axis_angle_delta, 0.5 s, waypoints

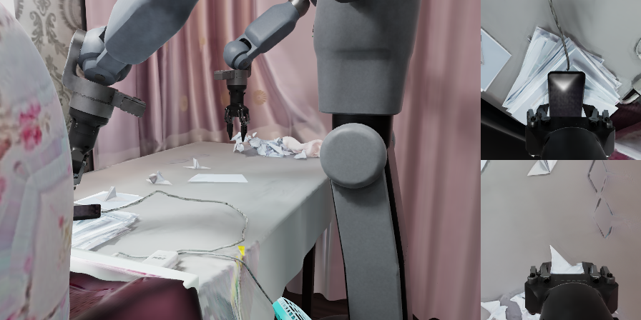R 481 -325 67, 0 0 -100, 93 -36 0, 60. L 458 505 49, 25 22 -94, -67 75 0, 70. Camera -148 1044 294, 40 -89 -20, -91 -41 0

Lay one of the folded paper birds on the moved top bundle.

right position: -1.9 6.7 0.9; rotation: -0.02 0.00 1.00 12.3; gripper: 5.8
left position: 0.0 0.0 0.8; rotation: 0.48 0.47 0.74 0.1; gripper: 8.8
